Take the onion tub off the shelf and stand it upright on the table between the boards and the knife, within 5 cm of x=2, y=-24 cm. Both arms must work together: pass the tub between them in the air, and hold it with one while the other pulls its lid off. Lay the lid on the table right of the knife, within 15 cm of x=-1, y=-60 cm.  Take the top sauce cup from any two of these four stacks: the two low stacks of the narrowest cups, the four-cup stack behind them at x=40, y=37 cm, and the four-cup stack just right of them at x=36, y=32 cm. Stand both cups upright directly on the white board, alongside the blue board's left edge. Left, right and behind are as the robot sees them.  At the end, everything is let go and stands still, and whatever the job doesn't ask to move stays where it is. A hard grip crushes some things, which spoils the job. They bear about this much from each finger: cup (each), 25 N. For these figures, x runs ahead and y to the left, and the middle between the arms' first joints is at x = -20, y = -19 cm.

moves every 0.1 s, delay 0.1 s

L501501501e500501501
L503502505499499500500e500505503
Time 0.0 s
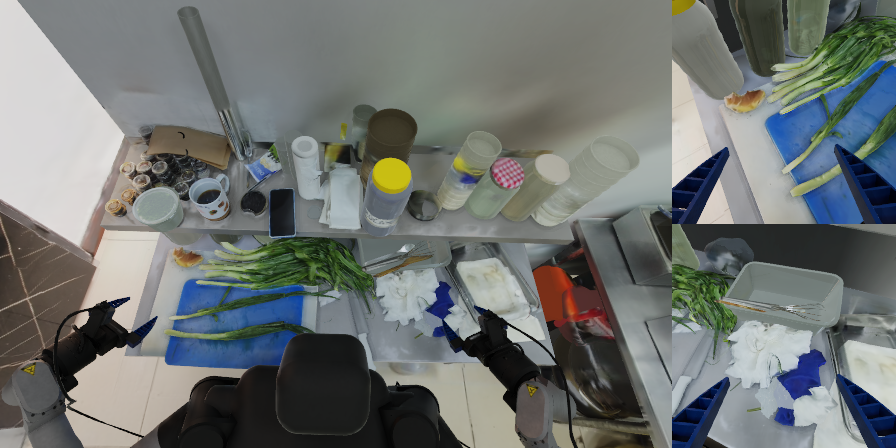C563 R592743300471559575593498538102e590706186 L362745305540560570586503449102e375718208

L506504510498498500500e499510505
L509504515499497500500e499514508
L510503520499496500500e500518511
L512501525499495500500e499521515
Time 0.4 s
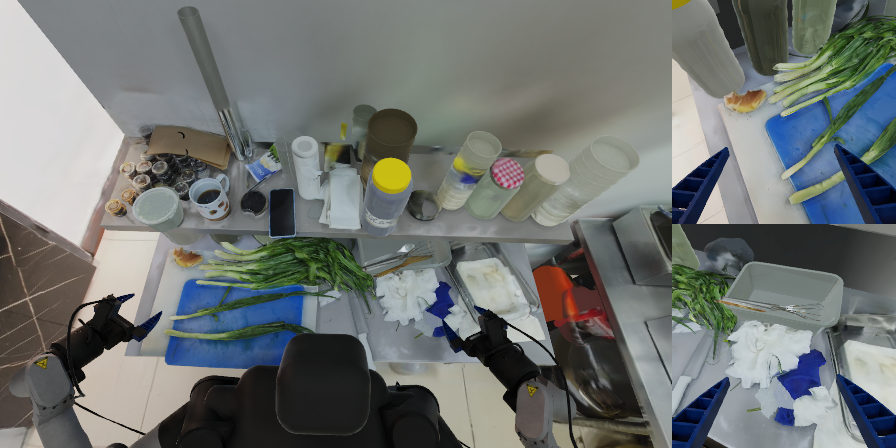C563 R592743300471559575593498538102e590706186 L364747311536562570589501454102e375723211

L513497530501493500500e500523518
L513492534503492501500e501524520
L514485536505491501500e501524524
L514477538507490501500e502523526
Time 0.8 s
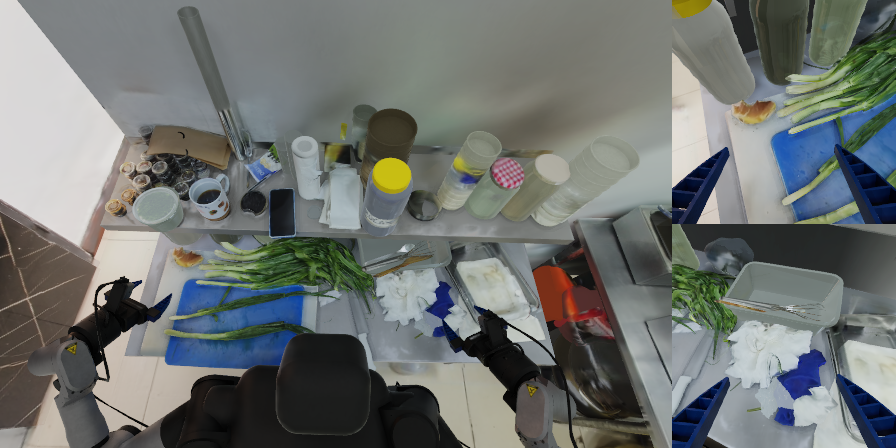C563 R592743300471559575593498538102e590706186 L368745322527561574593502464102e375730218

L514471538510490500500e503522528
L514464537512490499500e504520529
L514459533513489498500e504518529
L514455529514490497500e505515528
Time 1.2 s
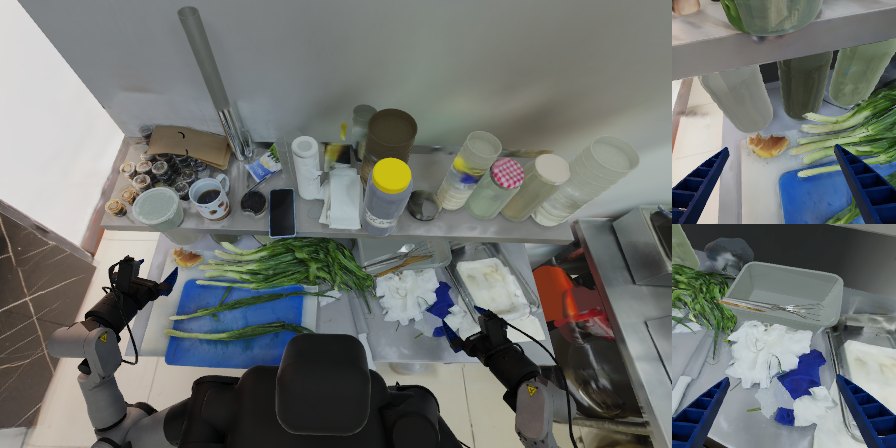C563 R592743300471559575593498538102e590706186 L373733337514551585598504481102e375739229

L513455523515491497500e505513526
L512458518514493497500e505510523
L511464513512495497500e504507520
L508472508509496497500e503505515
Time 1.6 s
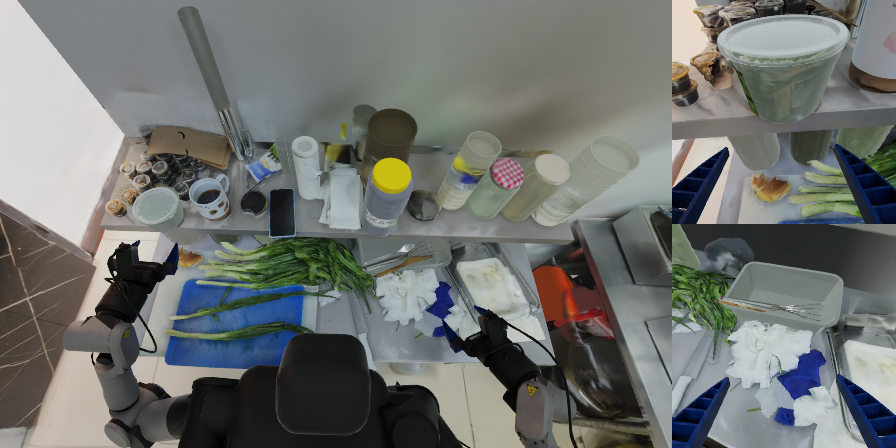C563 R592743300471559575593498538102e590706186 L377714346504531595600501496102e377743239

L505483504506498498500e502503509
L502493502e501501504
hold
hold
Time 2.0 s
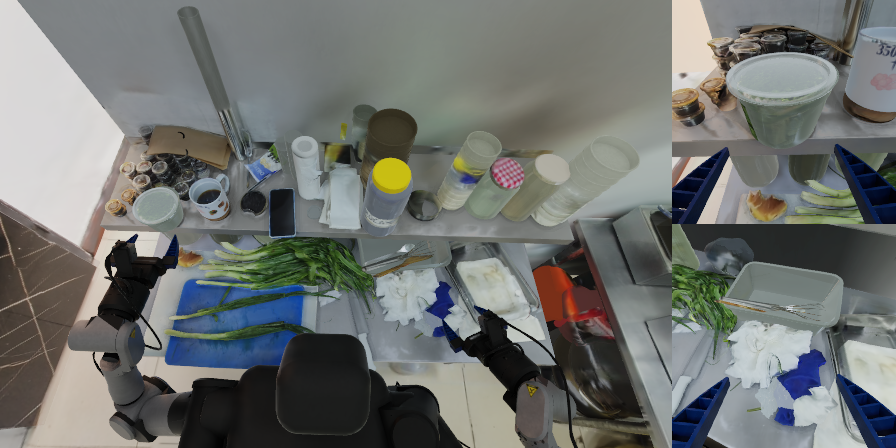C563 R592743300471559575593498538102e590706186 L378710347502526597600500497102e378745242

hold
hold
R500500500500500500460 L502502505500496500500
R500500500500500500460 L505505510500493500500
R500500500500500500460 L509505513500493501500e494492499
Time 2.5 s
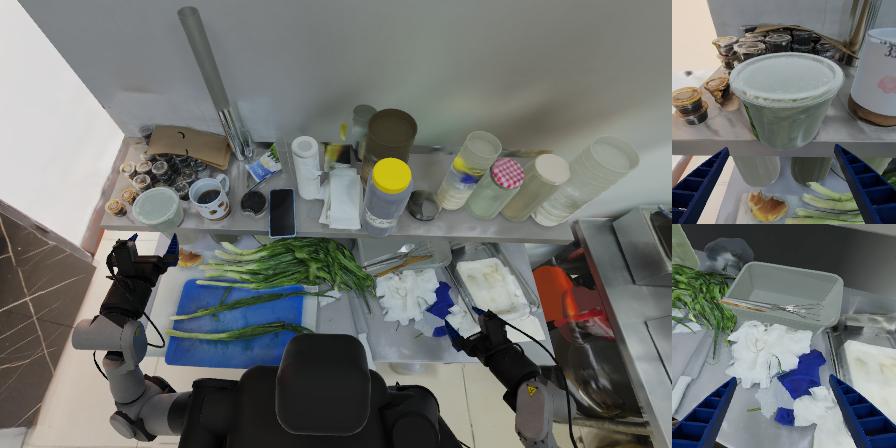C563 R592743300471559575593498538069e590706186 L379711349497526597600500504102e378744243

R500500500500500500461 L507505511500494500500e492488498
R500500500500500500473 L505507511498495501500
R500500500500500500489 L504506512499495501500
L505503514500496501500
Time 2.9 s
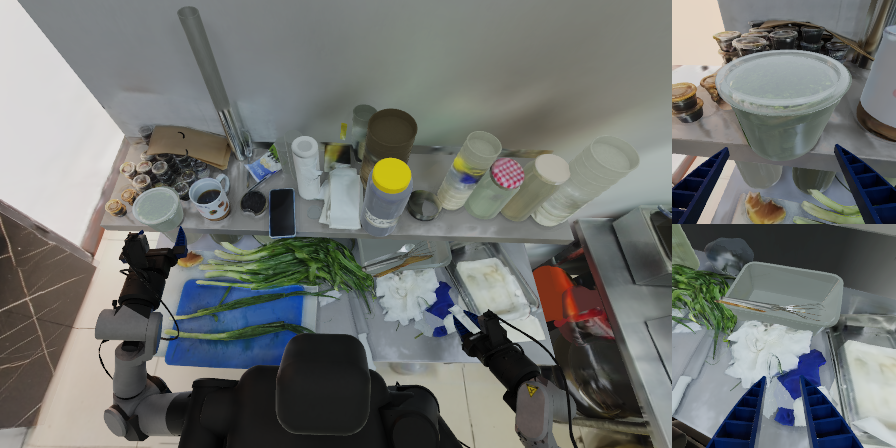C563 R592743300471559575593498538031e590706186 L380712353489526596599499512102e376741244

L505504514500496501500e494489508
L503503509500497501500e492487502
L501504509
L498503512
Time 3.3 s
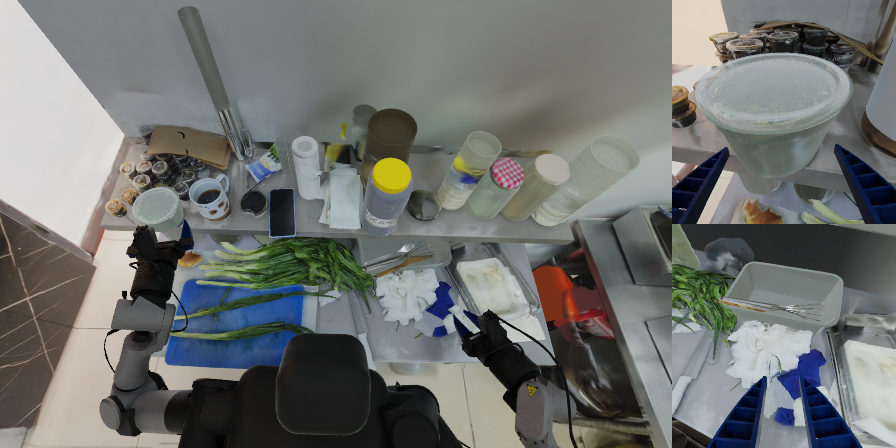C563 R592743300471559575593498538031e590706186 L381713358484525595599500517102e374739247

L498502514
L498501514
L499501514e496491507
L499501512e496491506
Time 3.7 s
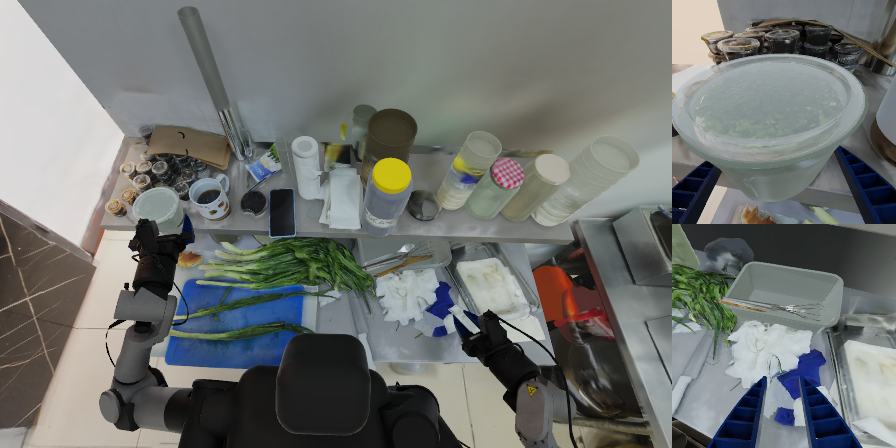C563 R592743300471559575593498538031e590706186 L380714364484525595599500517102e374737250

L499502509
L499501504499500500460
L499499501500500500460
L500499500500500500460
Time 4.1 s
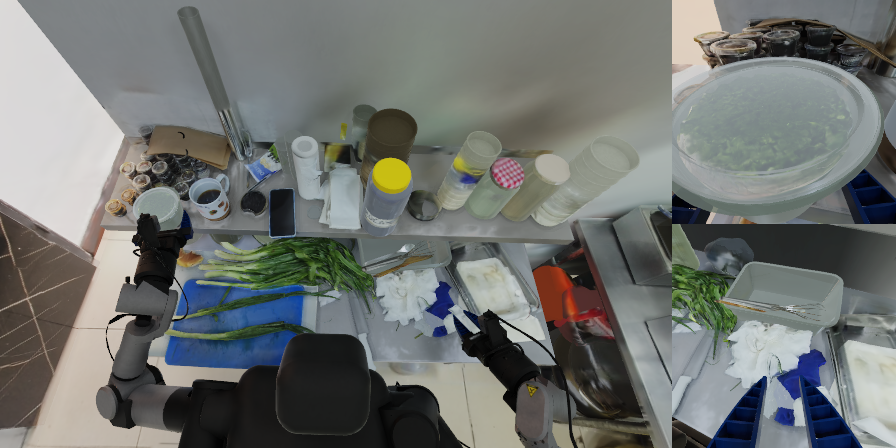C563 R592743300471559575593498538031e590706186 L380715367484526595599500517090e373735251

L500499500500500500460
L500499500500500500460
L500495500
L500492500
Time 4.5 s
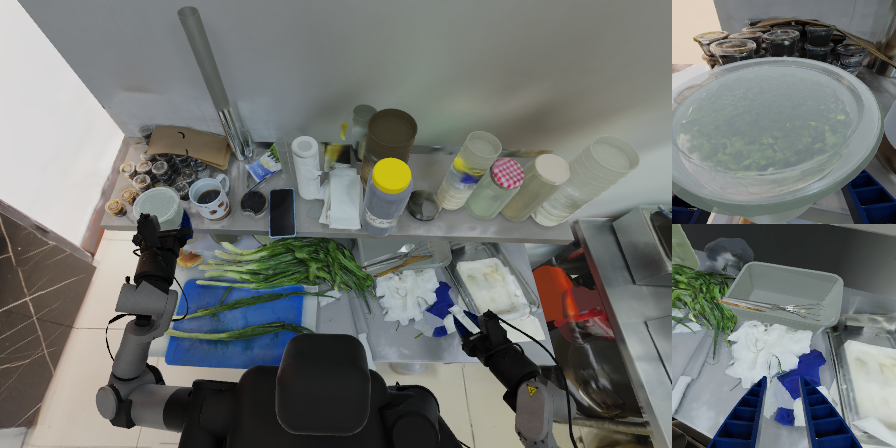C563 R592743300471559575593498538031e590706186 L380715367484527595599500517089e373735251

L499489500
L499490500
L499491499501502500490
L500492497501504500490
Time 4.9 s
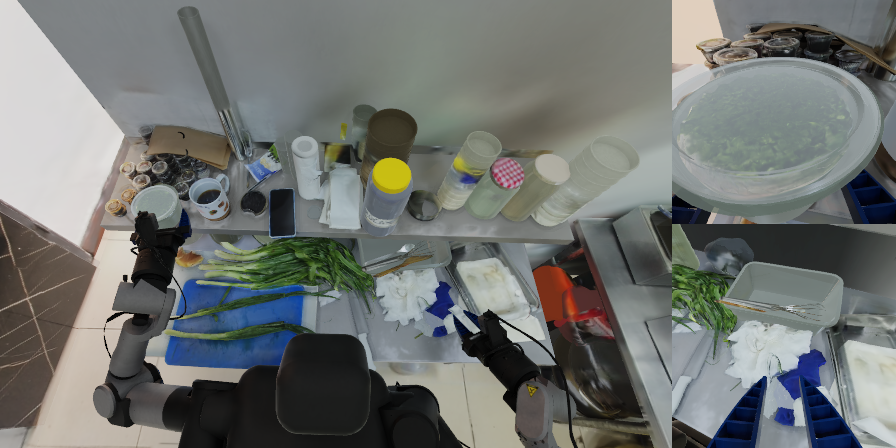C563 R592743300471559575593498538031e590706186 L380712367485526595599500516089e372733252

L499492496501504500490
L499494497500504500490
L498494498500503500490
L498494498500502500490
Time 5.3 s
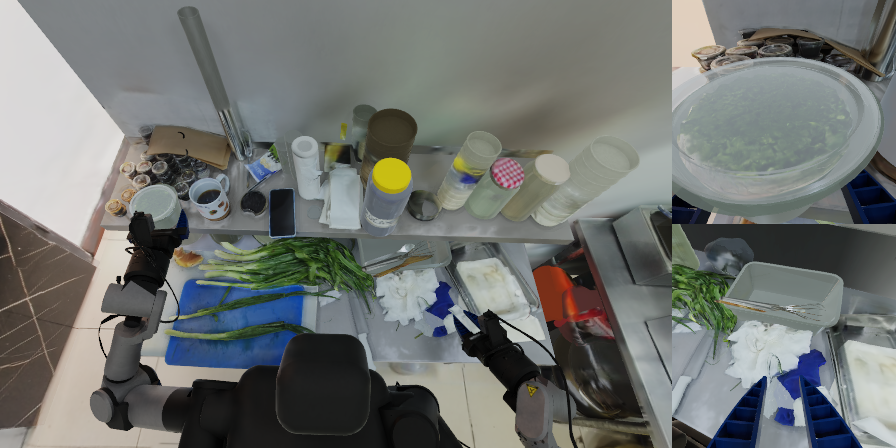C563 R592743300471559575593498538031e590706186 L381710366491527596600500510089e372732250

L499495498501502500490
L499495498501502500490
L499496498500503500490
L499496498
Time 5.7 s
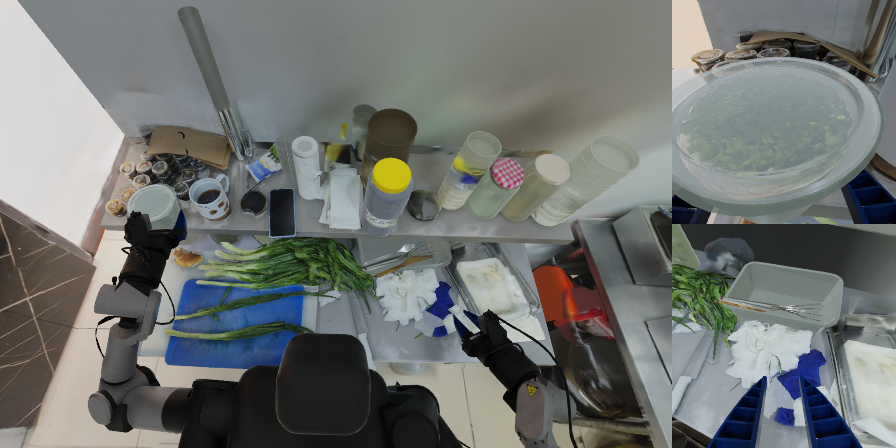C563 R592743300471559575593498538031e590706186 L381709365494527596600500506089e371732249

L498495498501502500490
L499495497501503500490
L499495497501503500490
L499496498
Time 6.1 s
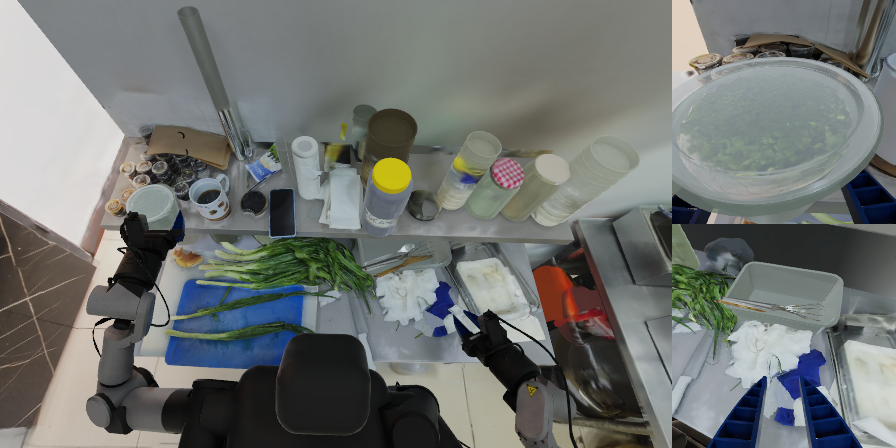C563 R592743300471559575593498538031e590706186 L381707364498526596600500502089e371731248

L499496498500502500490
L499496498500503500490
L498495498
L499497499
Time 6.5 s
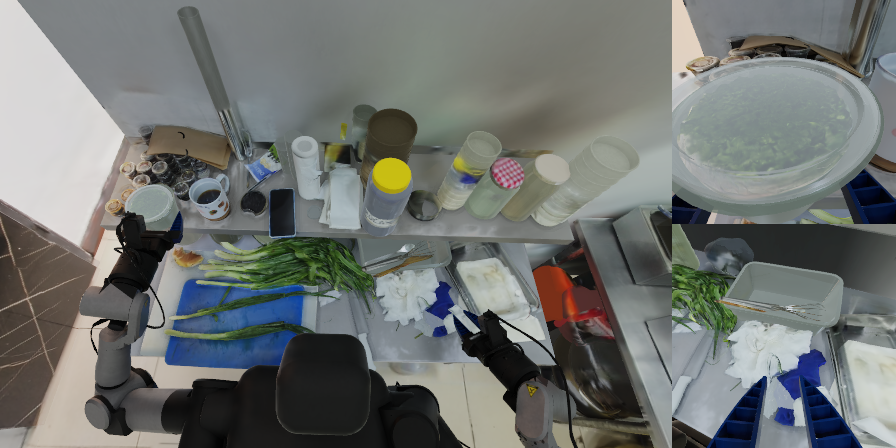C563 R592743300471559575593498538031e590706186 L381706363501527596600500499089e371731248

L500498500
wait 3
L506499493500503499490e502505498
L522500476500508497490e507516493
L538502455500514496490e514530488
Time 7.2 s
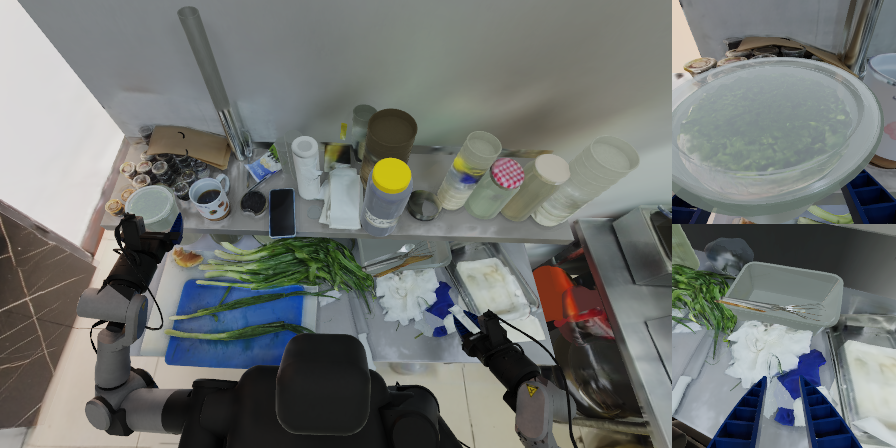C563 R592743300471559575593498538031e590706186 L385706359507527596600498493089e372734246

L547504438500518499490e520537484
L545507433501517502490e523537483
L537510440502513504490e523532484
L522509461501508504490e516521489
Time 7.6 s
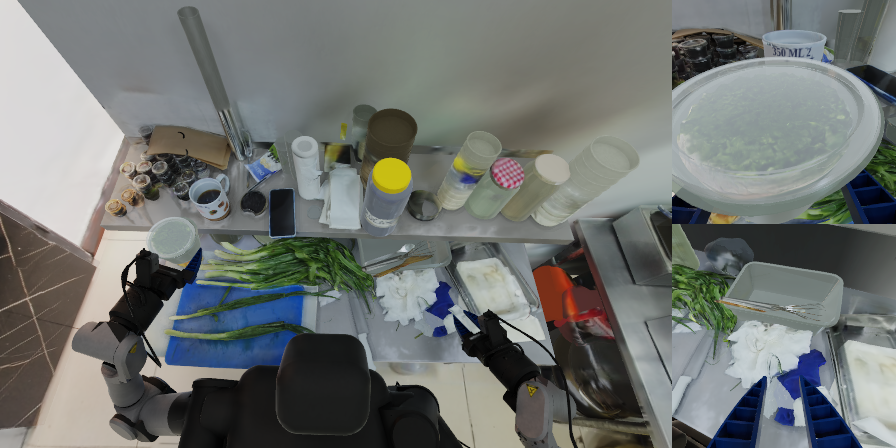C563 R592743300471559575593498538031e590706186 L404710334530527591595500469089e379746241

L508504484500503502490e507508495
L501500497
hold
hold
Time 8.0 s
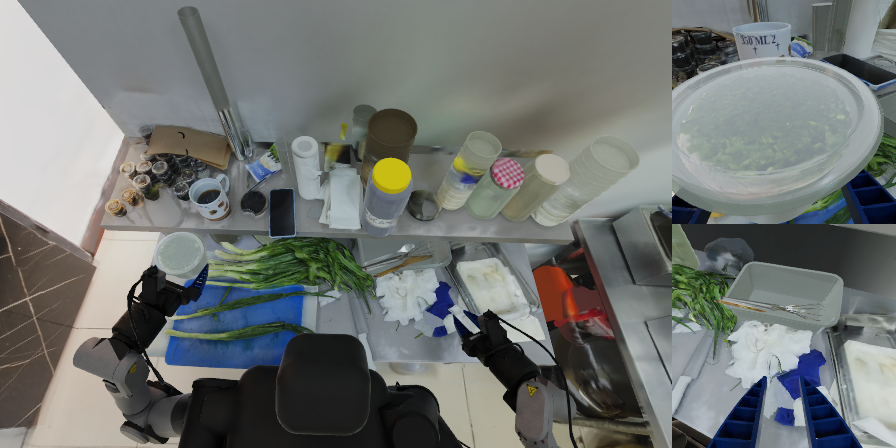C563 R592743300471559575593498538031e590706186 L406710330532528591594502466089e382749239

hold
L502501500e501502500
L506503501500503500490e502502502
L513506504499507500490e502502505
L521509506498511499490e502502509
L528510507499514500490e502502512
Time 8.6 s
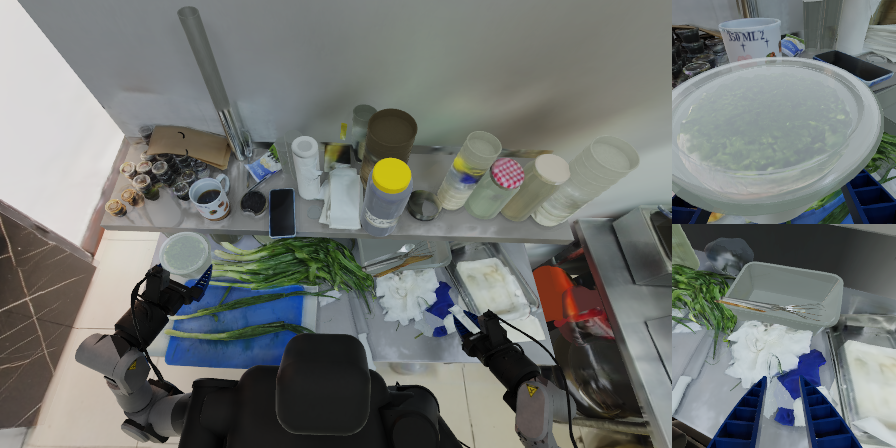C563 R592743300471559575593498538031e590706186 L409712331538529588592502460089e382750241

L533512508499516500490e503502514
L539514507498519500490e503502517
L544515506498521500490e503501519
L548516504499523500490e504501520
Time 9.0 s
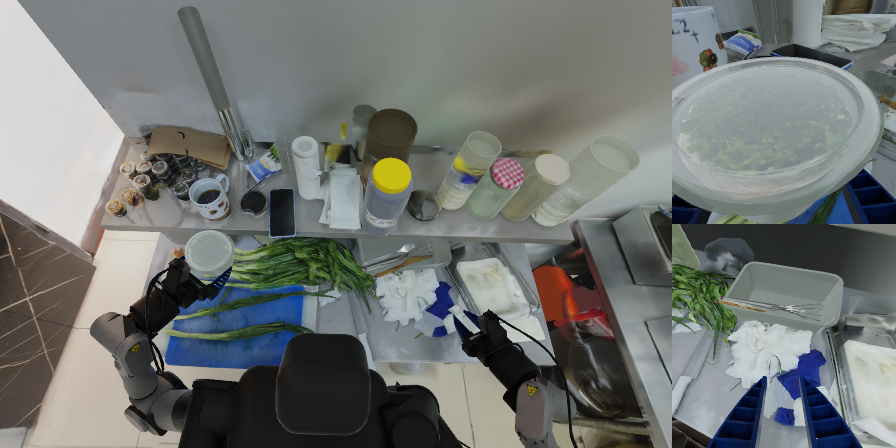C563 R592743300471559575593498538031e590706186 L426719334560532573577502436089e383751247

L552517500499525499490e505501522
L554518497499526499490e506501523
L556518494499527499490e507500524
L556519490500527498490e507499524
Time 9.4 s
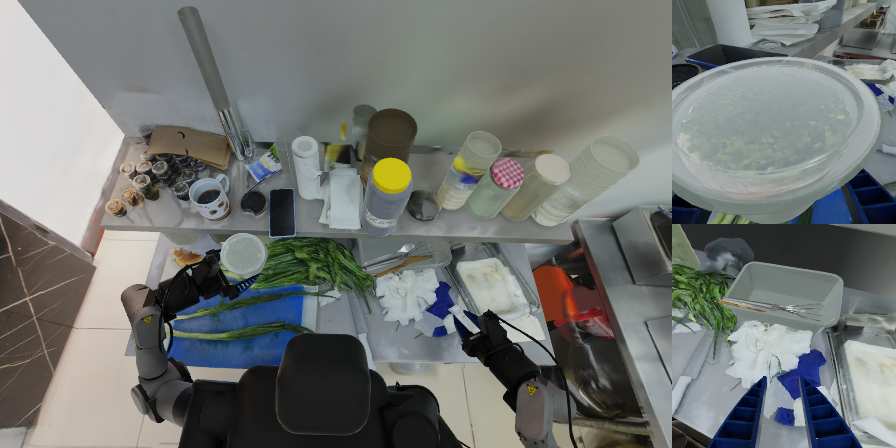C563 R592743300471559575593498538031e590706186 L445725333581532550552501415089e385751255

L555520486500527498490e508499524
L554521482499527498490e509498524
L552522479500526498490e510497525
L548523477500525497490e510496523
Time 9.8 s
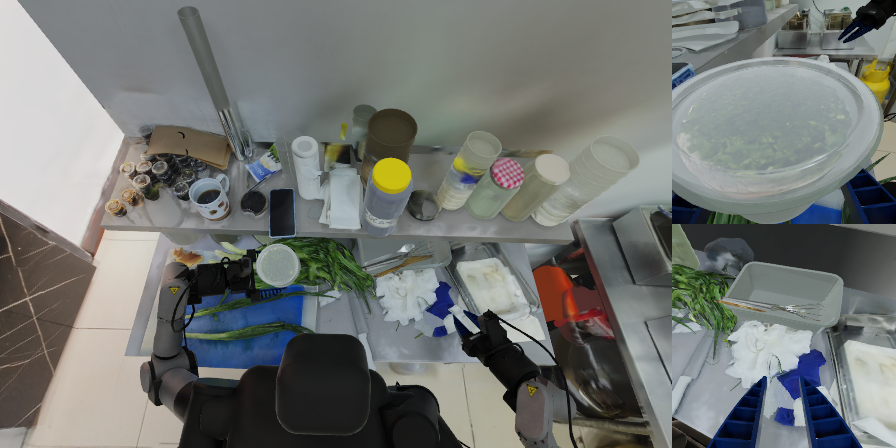C563 R592743300471559575593498538031e590706186 L469735326595529511511502401089e389750266

L544525475499524497490e510496523
L540526474499523498490e510495523
L535527473499521498490e510494521
L531528473499519498490e510494520
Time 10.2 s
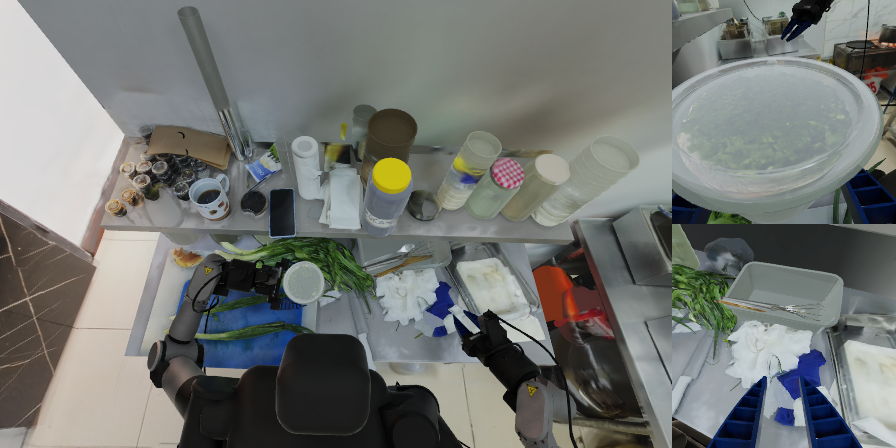C563 R592743300471559575593498538031e590706186 L484744317595526483482502402089e392748273

L526530474498517499490e510494518
L521530475498516500490e510493518
L516530476498514500490e509493516
L511529478499512500490e508493514
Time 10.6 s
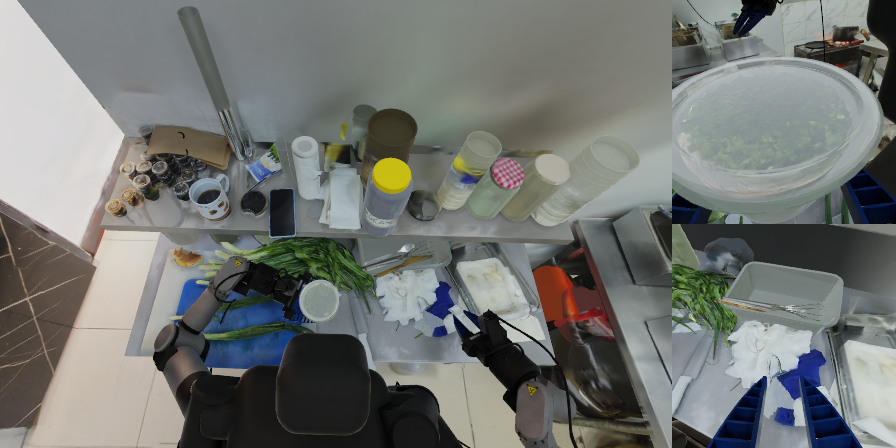C563 R592743300471559575593498538031e590706186 L495758305588524459457502410089e396746281

L507529481499510501490e507494512
L505527484499509502490e507494511
L503525486499507501490e506494510
L501521488499506501490e505495508
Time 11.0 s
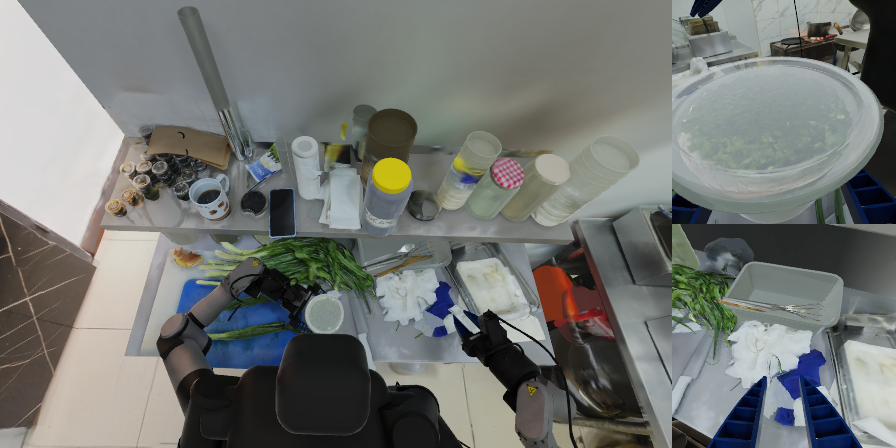C563 R592743300471559575593498538031e590706186 L497770299582524448446501416089e399743285

L499519490500505502490e504496507
L498514492500504501490e503496506
L499510494e502497504
L499506497500502501490e502498503
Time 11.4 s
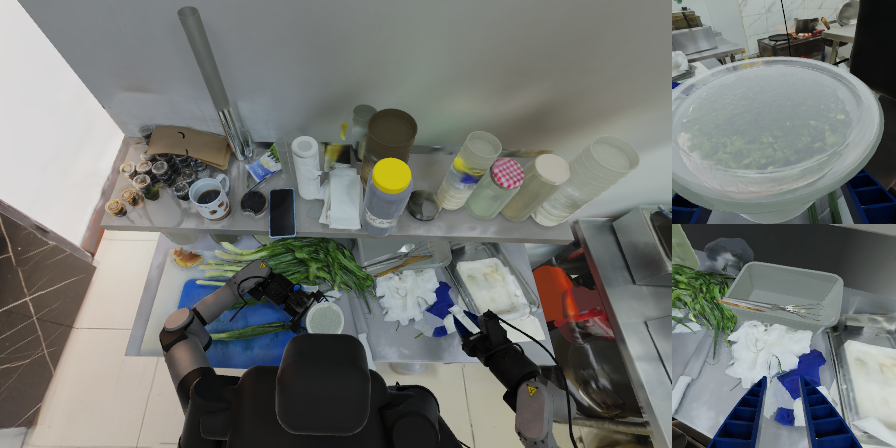C563 R592743300471559575593498538031e590706186 L496776296579526444442500419089e400742288

L500502499e502499502
hold
L500499498
L500499498
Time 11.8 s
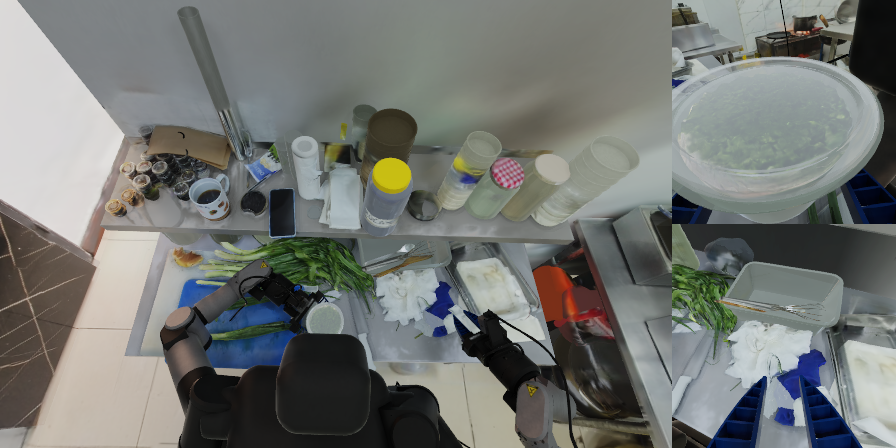C563 R592743300471559575593498538031e590706186 L496777296578526443441500419089e400742288

L500499498
hold
R499501501500500501500e501502501
R496503502500500505500e502506503
R493506505500501510500e504513505
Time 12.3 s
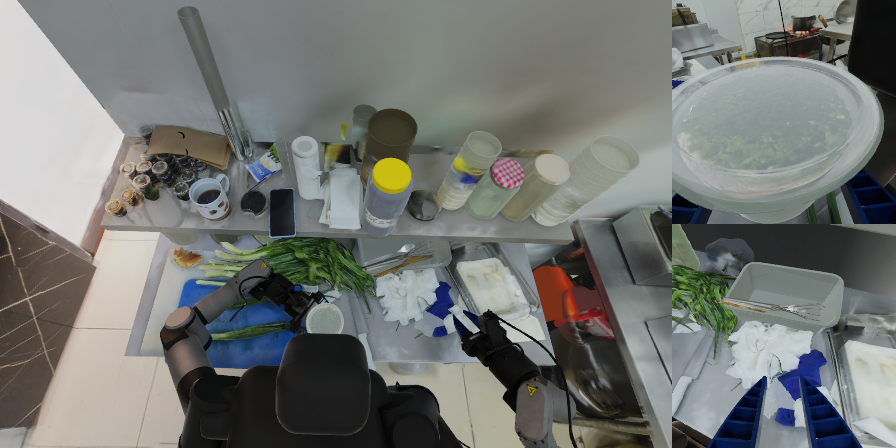C563 R592744301470558575593499538031e590707187 L496777295578526443441500419089e400741288

R488510508499501515500e506520509
R482512511499500520500e508525513
R476513514498499524500e509529517
R471515516497498526500e509533521
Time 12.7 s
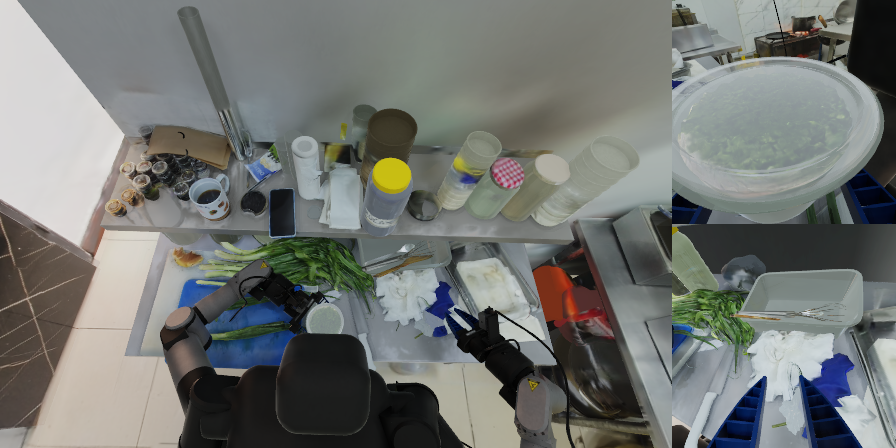C563 R585749304455550574589527536031e593717192 L496777295578526443441500419089e400741288

R464515518496496528500e509535526
R458515518494494530500e508535531
R452514518492491530500e508535536
R447511518490489529500e507533541
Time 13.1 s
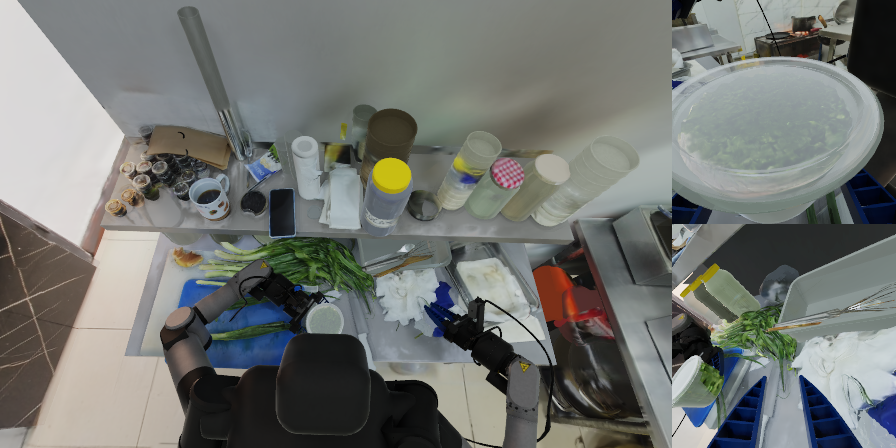C563 R570754310435535567571560538031e596729202 L496777295578526443441500419089e400741288

R443508516489486527500e505530544
R441506513488484524500e504527547
R441504509487482522500e502523549
R442502505486481519500e500519549
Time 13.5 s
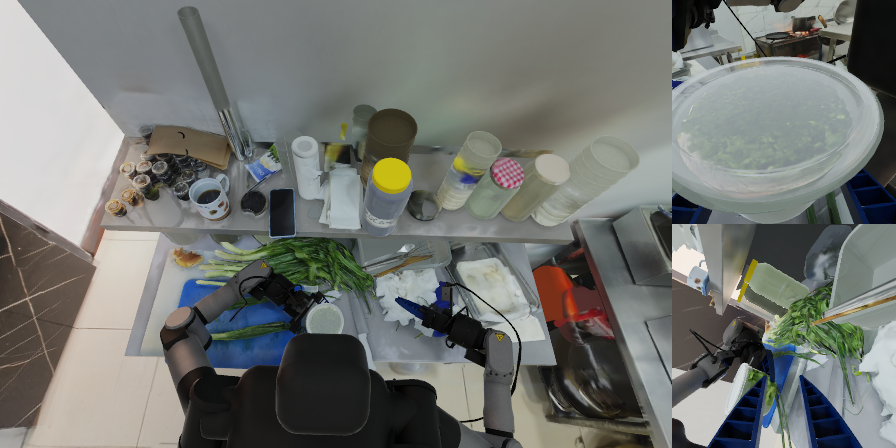C563 R544758315411514544530589534031e597741222 L496777295578526443441500419089e400741288

R446502502485481515500e498514548
R450501498486481512500e497510546
R456501495486482509500e496506544
R463501494487483506500e496502540
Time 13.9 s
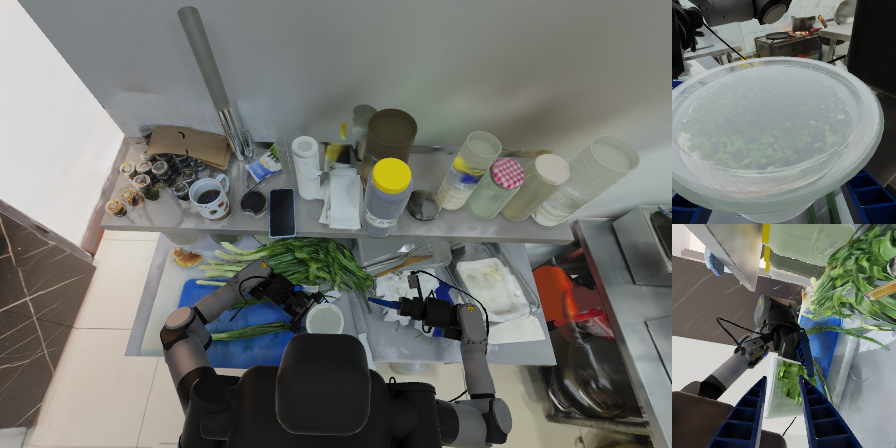C563 R526759315402504520508598519031e596746238 L496777295578526443441500419089e400741288

R469501494489484504500e496500536
R475502494490487502500e496499531
R481502495492490501500e496498524
R487501495495492500500e497498517
